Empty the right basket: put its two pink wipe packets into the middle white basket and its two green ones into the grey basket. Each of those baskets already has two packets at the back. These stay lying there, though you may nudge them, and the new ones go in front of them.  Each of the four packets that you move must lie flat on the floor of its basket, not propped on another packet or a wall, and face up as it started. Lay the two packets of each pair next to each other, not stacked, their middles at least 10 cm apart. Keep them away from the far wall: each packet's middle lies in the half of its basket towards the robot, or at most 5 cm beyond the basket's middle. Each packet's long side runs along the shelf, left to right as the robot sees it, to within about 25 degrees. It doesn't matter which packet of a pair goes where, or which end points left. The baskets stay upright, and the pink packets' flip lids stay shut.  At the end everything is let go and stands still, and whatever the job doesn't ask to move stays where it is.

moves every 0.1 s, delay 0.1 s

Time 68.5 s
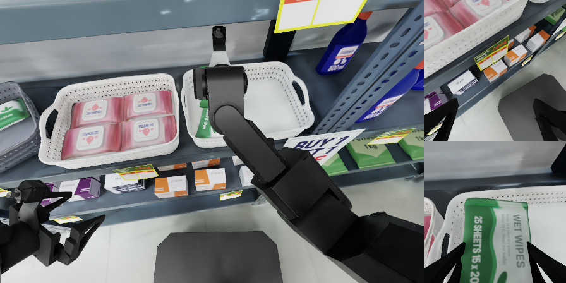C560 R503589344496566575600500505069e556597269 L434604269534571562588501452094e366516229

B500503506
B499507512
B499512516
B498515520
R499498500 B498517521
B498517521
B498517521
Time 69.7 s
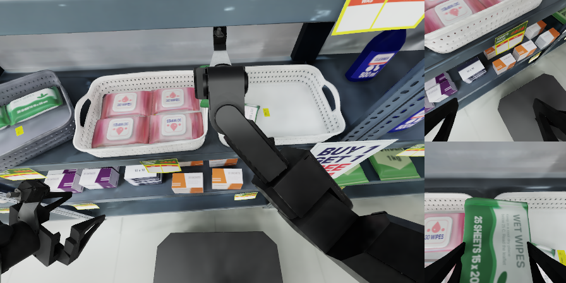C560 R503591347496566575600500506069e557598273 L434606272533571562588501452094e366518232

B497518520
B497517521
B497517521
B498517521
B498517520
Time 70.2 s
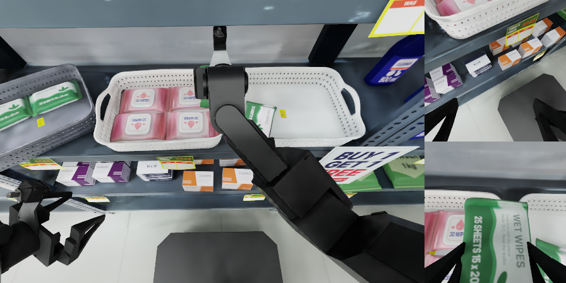C560 R501588340496566575600500505069e555596265 L432603265534571562587501451094e363516226

B498518520
B497518520
B497518520
B497517521
B497517521
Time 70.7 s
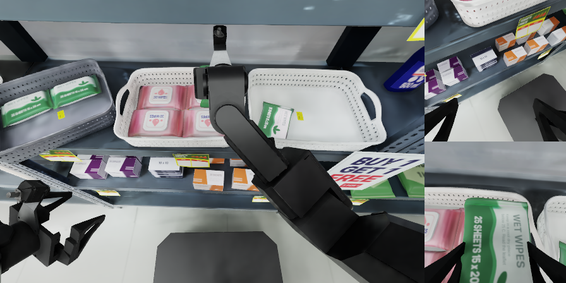C560 R502589344496566575600500505069e555597270 L432604269534571562587501452094e364516230

B498517520
B498517520
B498517520
B498517520
B497517521
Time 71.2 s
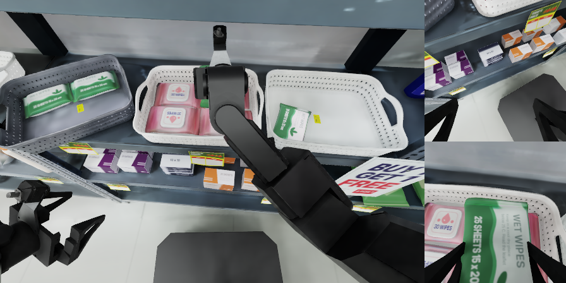C559 R502587349495566575600500507069e557595276 L434602273532571563588501453094e366515233

B497518521
B497518521
B498518521
B498518520
B498517520
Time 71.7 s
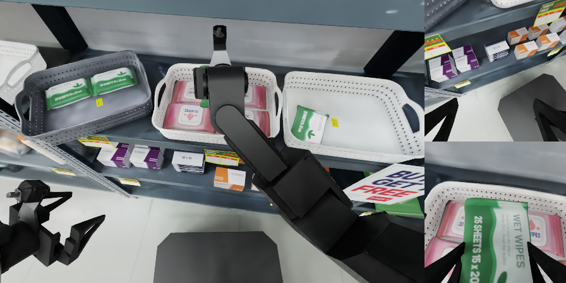C560 R499587347495566575600500507069e554595274 L431603271533571562588501453094e363515231

B498517520
B497517520
B497517521
B497517521
B498518521
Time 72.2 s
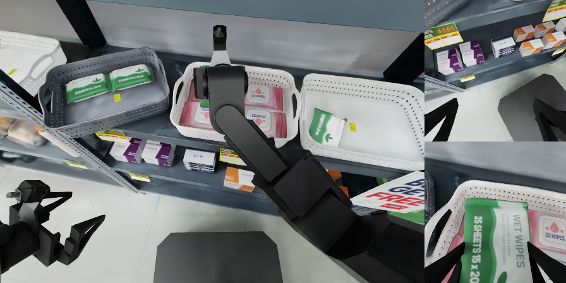C560 R502588347496566575600500505069e556596272 L433603272533571562588501452094e364516232

B498518521
B498518520
B498518520
B498517520
B498517520
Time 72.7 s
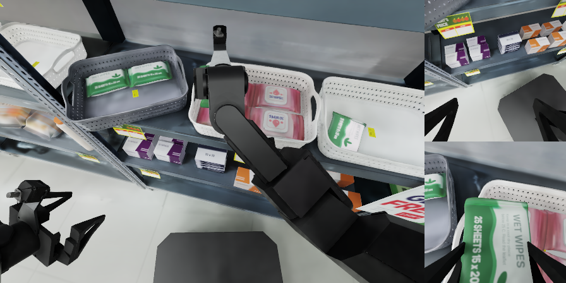C560 R502587346496566575600500506069e556595272 L433602271533571562588501452094e365515231

B498517520
B498517520
B498517520
B498517521
B498517521
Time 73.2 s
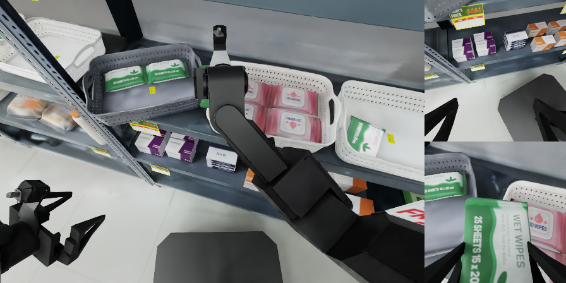C560 R504588346496566575600500506069e557596271 L435603270533571562588501452094e366516231

B498518521
B498518520
B498518520
B497518520
B497517520
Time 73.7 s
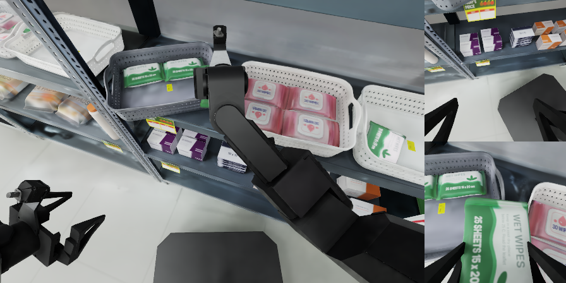C560 R499585348496566575600500506069e553593274 L430600273533571562588501452094e362513233

B498517521
B498517521
B498517521
B498518520
B498518520
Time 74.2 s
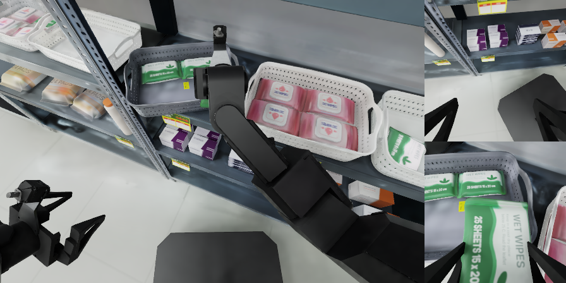C560 R503589345496566575600500506069e557597271 L434604270533571562588501452094e366516230

B498518520
B498518520
B498517521
B498517521
B498517521
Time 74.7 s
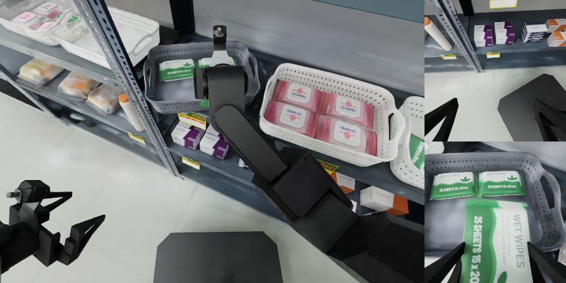C560 R501588346496566575600500506069e555596272 L433604270533571562588501452094e365516230

B498517520
B498518520
B498518520
B499514515
B499509509
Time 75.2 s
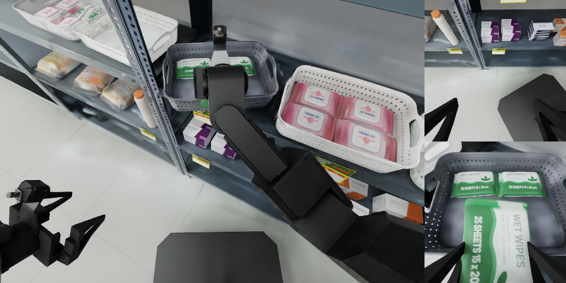C560 R501589345496566575600500506069e556597271 L432604270533571562588501452094e365517231

B500505504
hold
hold
hold
R497501505500492500500
R493502510500483500500
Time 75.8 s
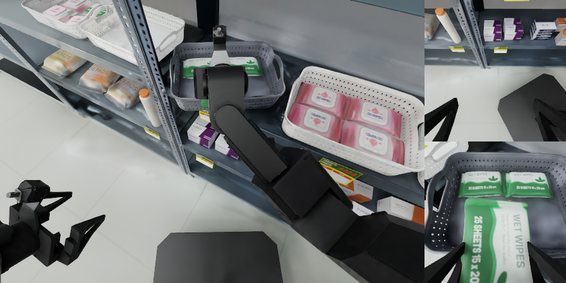C560 R503591345493567574600501508069e559598271 L435606270534571562587501451094e367519231

R501500514502482499500
R503501514501483499500
R502501514501484499500
R501501516501483499500
R503505517500483498500
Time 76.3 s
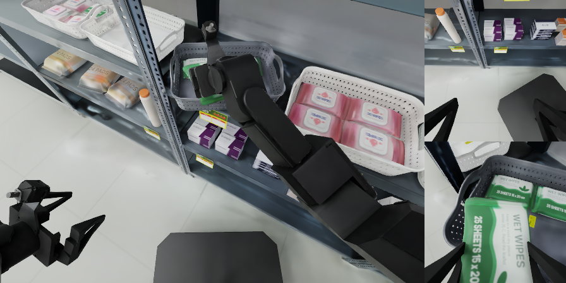C560 R496590349466565568590501544069e569594276 L435606270534571562587501451094e367519231

R507508519499485498500
R506509518498485498500
R505509519499485498500
R505509520499485498500
R506511520498485498500
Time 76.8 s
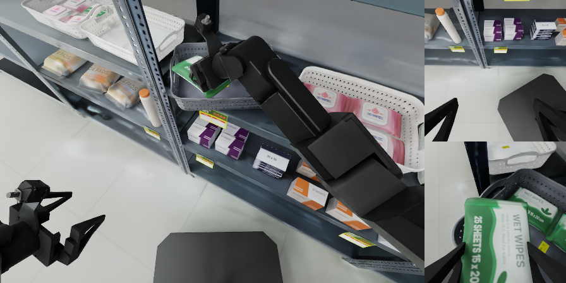C560 R492590354444564553568500573069e578586283 L435606270534571562587501451094e367519231

R505513520498484498500
R504515520498484497500
R507515515497493497500
R508515514497495498500
R504515509497490499500
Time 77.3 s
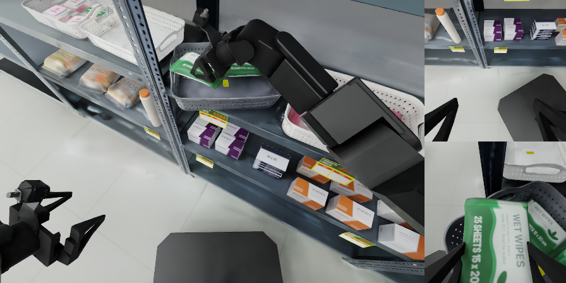C561 R489585359432564535544499590069e579570292 L434601269533571562588501452094e366513230

R505512514497492498500
R506509514498497499500
R503510509498496499500
R499512505498493499500
R498509509497492500500
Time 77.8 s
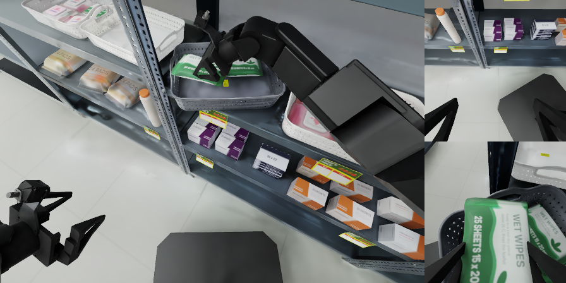C560 R491594362428565524530498595069e580569297 L435606270534571562587501451094e367519231

R498507510498493500500
R501507509
R503508504
R502508501
R502508501
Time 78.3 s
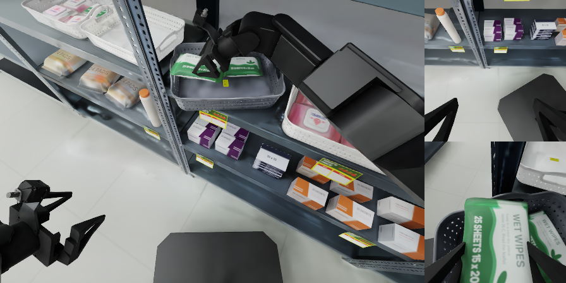C561 R488588364426565517521499598069e576558301 L434601269533571562588501452094e366513230

R502508500
R501507500
R501506500
R500505499
R500504499
R499502499
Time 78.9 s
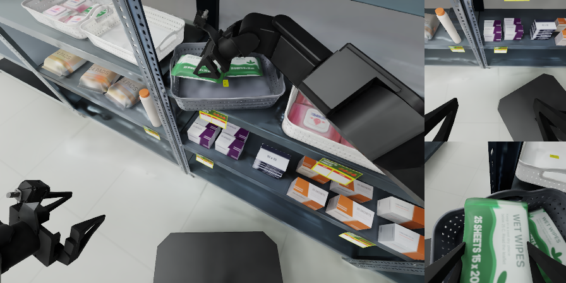C561 R489589364426565517522499598069e576559301 L434601269533571562588501452094e366513230

hold
hold
hold
R501502500
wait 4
R501515499
R503528499
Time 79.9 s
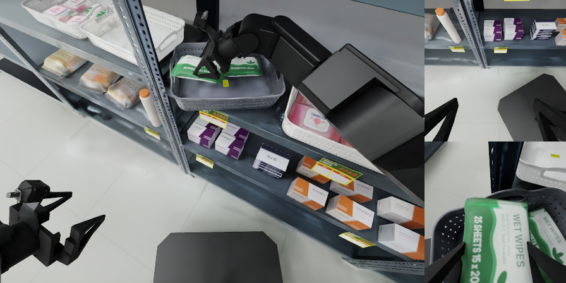C561 R488590364426565517522499598069e576559301 L434601269533571562588501452094e366513230

R503527497
R503523497
R500516499
R500516501
R500517500
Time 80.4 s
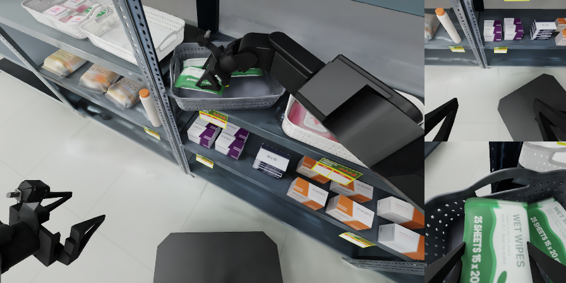C561 R490601364426565517522499598069e575561300 L434601269533571562588501452094e366513230

R500512499
R500511498
R499509500
R499511500
R499508499
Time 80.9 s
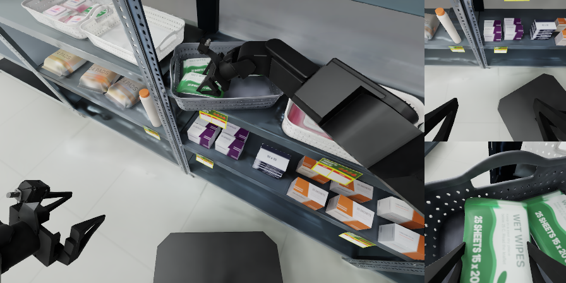C561 R490606364426565517522499597069e574562300 L434601269533571562588501452094e366513230

R500507499
R500507499
R500509499
R499509499
R499506499
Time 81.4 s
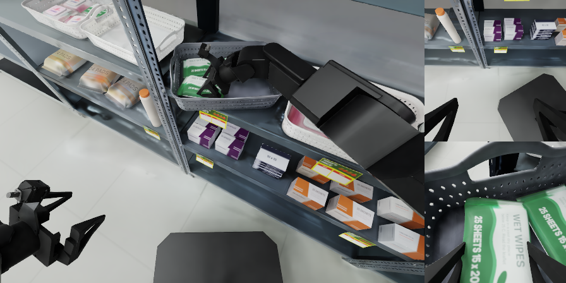C561 R490609364426565517522499597069e573562300 L434601269533571562588501452094e366513230

R499504499
R500504499
R500504499
R500504499
R500504499
R500504499
R500503499
R501503499
R500503499
R501503499
R501502500
R501502500
R501502500
R501502500
R501502500
R501502500
R501502500
R501502500499500500521
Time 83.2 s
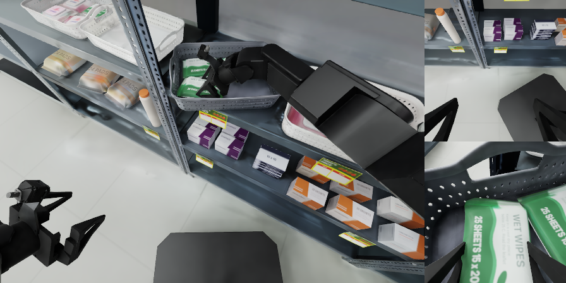C560 R490615365426565518523500597069e573567300 L435606270534571562587501451094e367519231

R501502500499500500521
R501500500500500500514
R499494501
R498494501
R499496501
R500492501
R500488501
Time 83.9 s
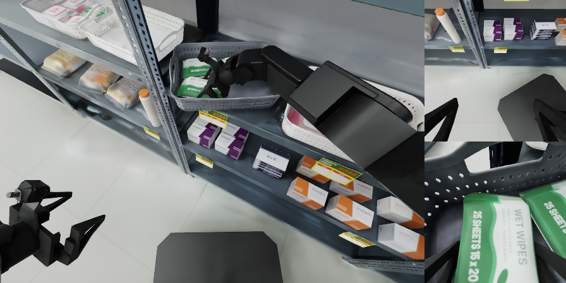C560 R491617364427566517523501597088e573567300 L435606270534571562587501451094e367519231

R498480501
R499473501
R500457502
R501444503
R507446500503503502500
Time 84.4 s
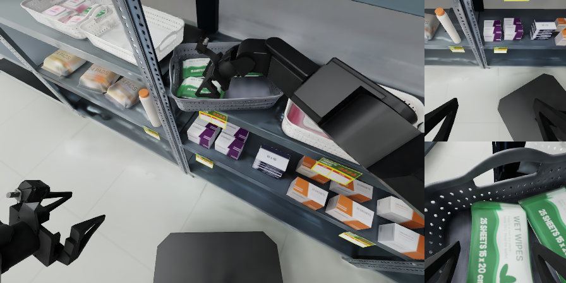C560 R491608363428568514522503597088e576568299 L435606270534571562587501451094e367519231

R515453498504506502500
R526469490504508502500
R532489483501510500500
R532498478500510500500
R530493480501509501500
